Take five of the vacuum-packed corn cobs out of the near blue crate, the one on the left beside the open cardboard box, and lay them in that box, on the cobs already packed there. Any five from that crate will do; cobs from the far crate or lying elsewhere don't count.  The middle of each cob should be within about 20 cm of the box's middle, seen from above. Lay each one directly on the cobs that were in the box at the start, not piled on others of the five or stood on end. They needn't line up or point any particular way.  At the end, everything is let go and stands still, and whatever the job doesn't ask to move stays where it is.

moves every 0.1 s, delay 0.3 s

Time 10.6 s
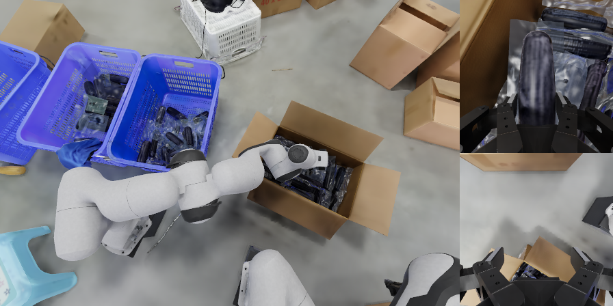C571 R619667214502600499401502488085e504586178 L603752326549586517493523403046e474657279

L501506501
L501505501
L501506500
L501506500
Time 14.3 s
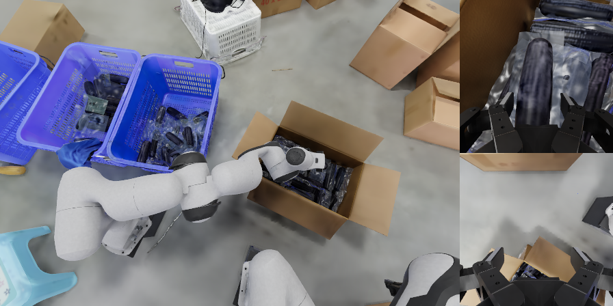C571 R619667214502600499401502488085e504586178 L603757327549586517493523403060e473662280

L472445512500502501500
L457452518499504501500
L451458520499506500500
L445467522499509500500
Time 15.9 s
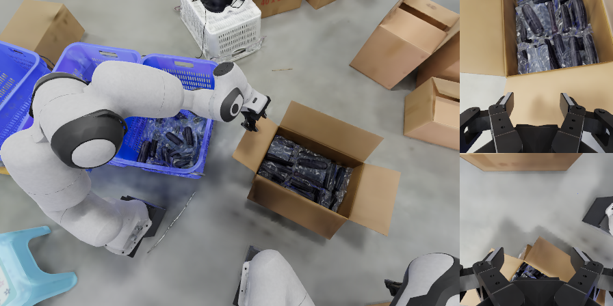C571 R619667214502600499401502488085e504586178 L531704357545589489444519419060e425591299

L439500523499514502500
L437503525500513502500
L438505524500513502500
L439508522500513501500
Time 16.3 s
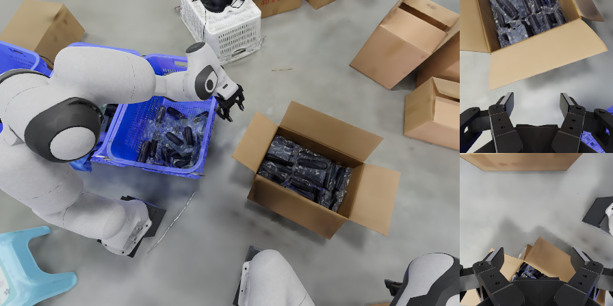C571 R619667214502600499401502488085e504586178 L505702366540589480428517432060e414587300

L438512522499513502500
L439518522500513502500
L441521521500514502500
L444529517500513501500
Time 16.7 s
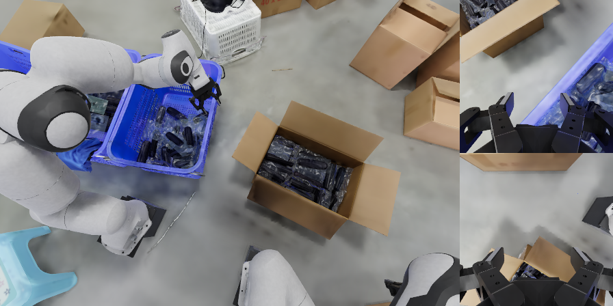C571 R619667214502600499401502488085e504586178 L478705375533590473416515448060e408587302

L445533514500512502500
L453545509501510501500
L460551505501509501500
L474560496501506501500
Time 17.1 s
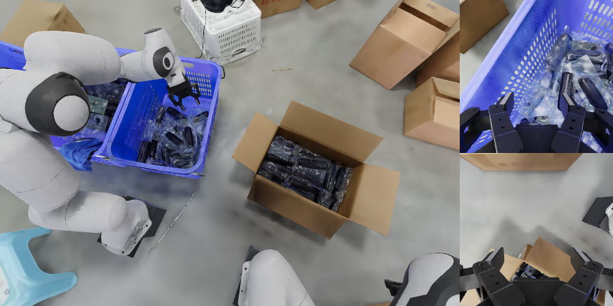C571 R619667214502600499401502488085e504586178 L453715382524591467407513466060e403591309

L483563491500504501500
L497554488
L502544489
L503526494
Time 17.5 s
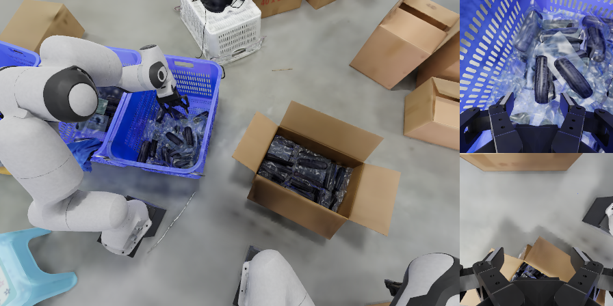C571 R619667214502600499401502488085e504586178 L438737381519592465403512478060e400599318

L502516495
L500507500
L499502501
L499501502
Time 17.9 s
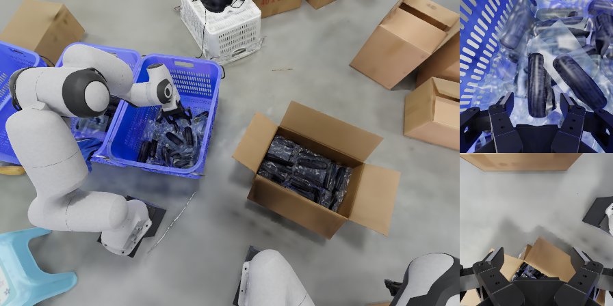C571 R619667214502600499401502488085e504586178 L439753377519592464403512479060e401606325

L499501501
hold
hold
hold
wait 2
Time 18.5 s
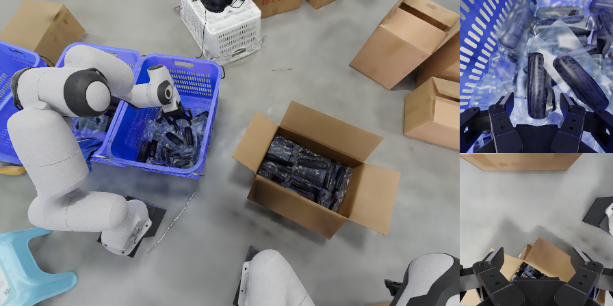C571 R619667214502600499401502488085e504586178 L439754377519592465403512479060e401607325

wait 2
L502511498
L505522494
L507532491501501500500
L508532490
L506526491
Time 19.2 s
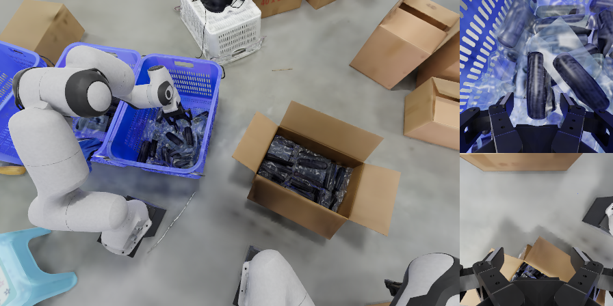C571 R619667214502600499401502488085e504586178 L439756376519592465403511479060e402608326

L504524491
L503517495
L503512497
L502503500500500500460
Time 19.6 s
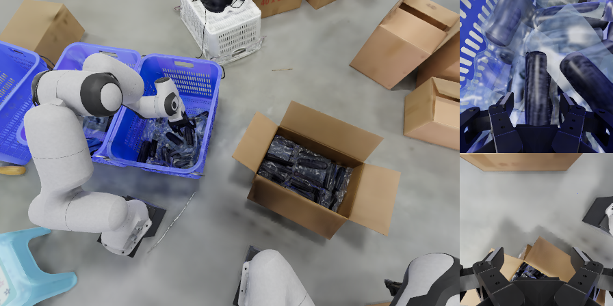C571 R619667214502600499401502488085e504586178 L442769372518592465403511480060e404615331

L500500500500500500460
L499499500500500500460
L500499500500500500460
L502499500500500500460
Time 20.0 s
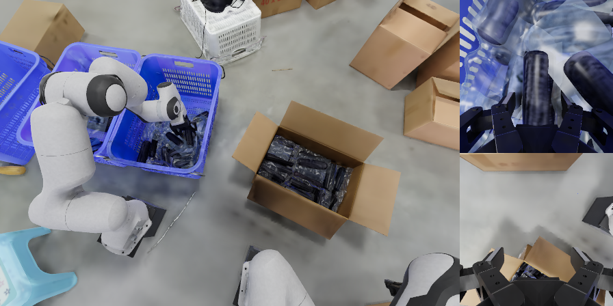C571 R619667214502600499401502488085e504586178 L443773370518592465403511479051e405618332

L501499500500500500460
L501499500500500500460
hold
hold
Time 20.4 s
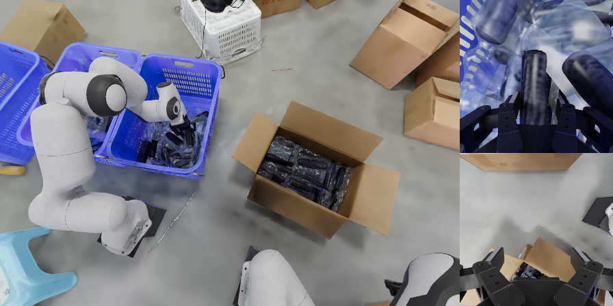C571 R619667214502600499401502488085e504586178 L442773370518592465403511479043e404618332

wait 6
L500488500
L500477500
L499457500
L499447499
L499437498500499500490
L500432498500497500490
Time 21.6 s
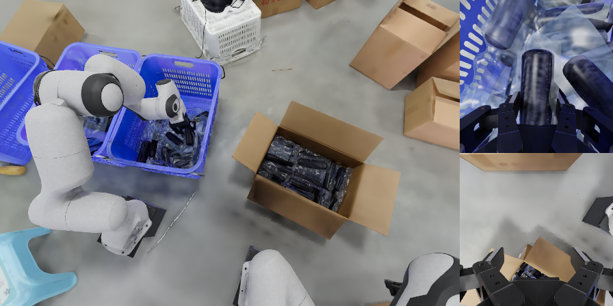C571 R619667214502600499401502488085e504586178 L443767371518592465403511479043e404613329

L506431496499494500490
L511432494499491500490
L523438489499488501490
L531441484499486502490
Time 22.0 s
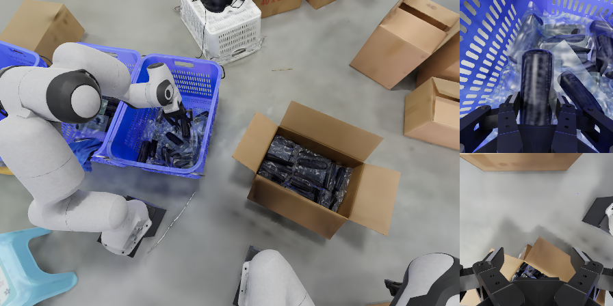C571 R619667214502600499401502488085e504586178 L443740371518592466403511476043e402597316

L542449479499484502490
L548455477499483501490
L553465475499482501490
L556470473498482502490
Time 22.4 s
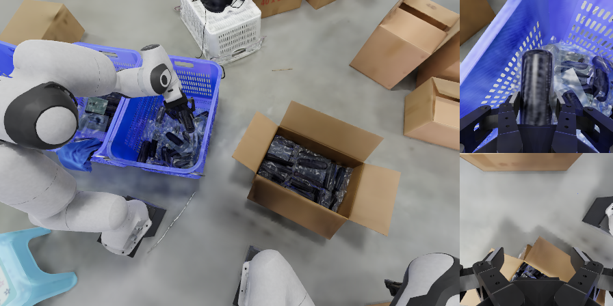C571 R619667214502600499401502488085e504586178 L453714366522592469409508459043e403584298

L560477473498482502490
L561481473498481501490
L562487473499481500490
L562489472499482500490
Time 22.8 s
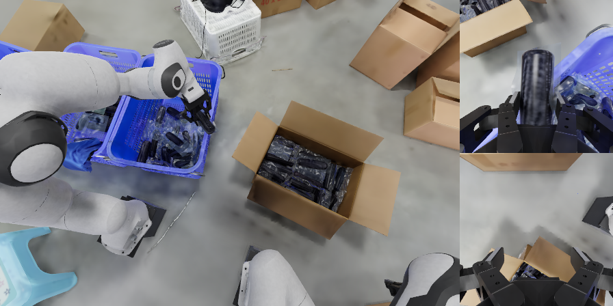C571 R619667214502600499401502488085e504586178 L475699355526593473423503437043e406579285

L563493472498482501490
L564496473497482501490
L564502475497482500490
L564504474498482500490
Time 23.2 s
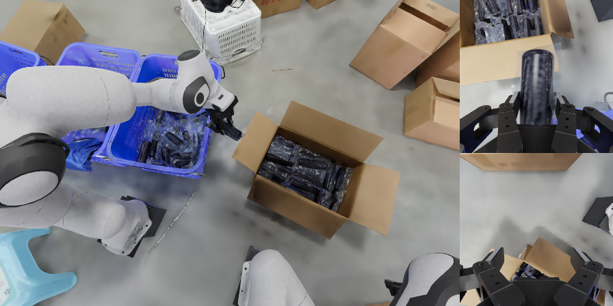C571 R619667214502600499401502488085e504586178 L501694343531592478443500418043e411579281

L564507473498482501490
L564508473498482501490
L564512475498482500490
L562514476498481500490
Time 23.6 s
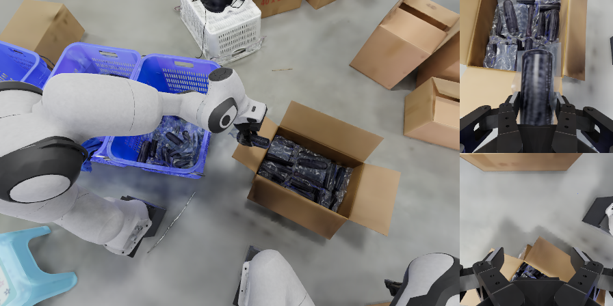C571 R619667214502600499401502488085e504586178 L527695331535592483467496406043e419582285

L562517475498481500490
L562519476499482500490
L561523477499482500490
L561526477498482500490
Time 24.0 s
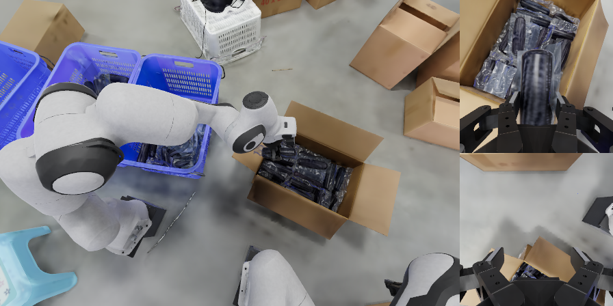C571 R619667214502600499401502488085e504586178 L553700319539592489494491401043e433590289

L559530478499484499490
L558533479499485499490
L554540481500487499490
L552543481500491499490
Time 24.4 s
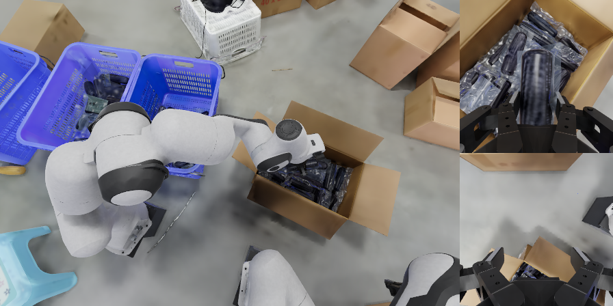C571 R619667214502600499401502488085e504586178 L577710307540591496519487403043e451604285

L541552486500494500490
L533558490500496500490
L519553497
L510544499
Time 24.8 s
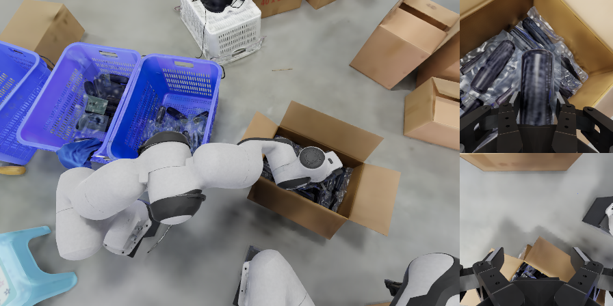C571 R619667214502600499401502488085e504586178 L598727298541591501535485408043e467625278

L504526501
L503516502
L503506500
L502501499
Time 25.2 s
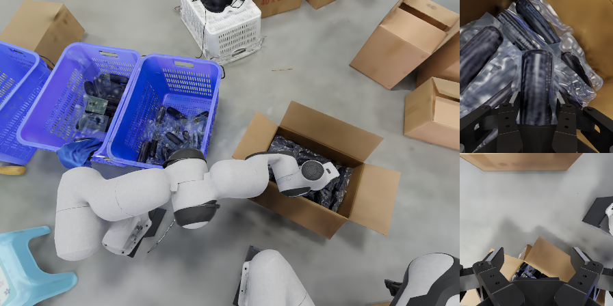C571 R619667214502600499401502488085e504586178 L604749296541591502538485409043e474646276

L502499499
hold
hold
hold
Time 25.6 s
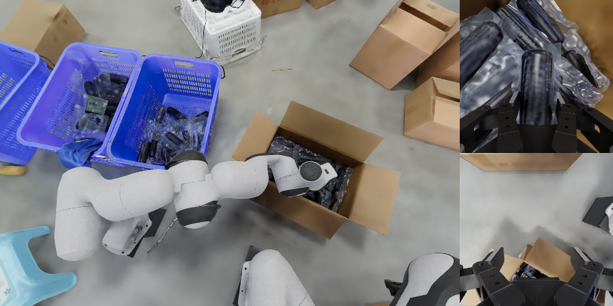C571 R619667214502600499401502488085e504586178 L604751297541591502538485409043e474650276

L501503500
L500506500
L500507500
L501506500
L501505500
L501504500
L500504500
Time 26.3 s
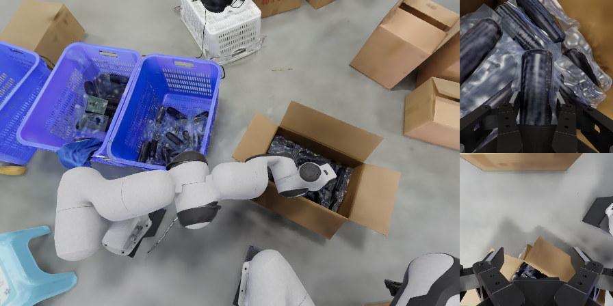C571 R619667214502600499401502488085e504586178 L604754296541591503538485409043e474652276

L500506499
L500500500
L500500500
hold
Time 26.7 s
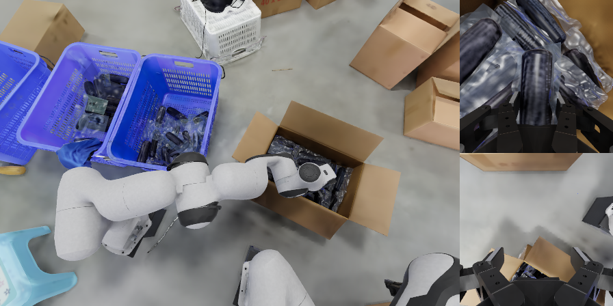C571 R619667214502600499401502488085e504586178 L605755297542591503538485409043e474653276

hold
hold
L500500500500500500514
L500500500500500500514
